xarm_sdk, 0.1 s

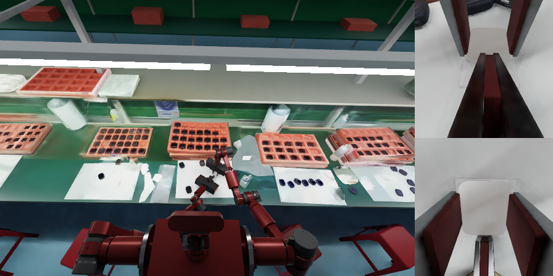R 556 -107 25, 1 0 -100, -53 -85 0, 32. L 525 -89 19, 74 -46 -50, -53 -85 0, 0. Camera -77 -17 1269, 62 -2 -78, 1 -100 2
right.set_servo_cartesian([556.3, -107.4, 24.7, -179.8, -0.3, -31.9])
right.set_gripper_position(292)
left.set_servo_cartesian([525.2, -88.6, 19.0, -180.0, -60.2, -31.9])
left.set_gripper_position(0)

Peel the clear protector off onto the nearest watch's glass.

right.set_servo_cartesian([558.1, -107.8, 27.9, -179.5, -0.2, -32.0])
right.set_gripper_position(245)
left.set_servo_cartesian([525.1, -88.0, 20.8, -180.3, -59.8, -31.5])
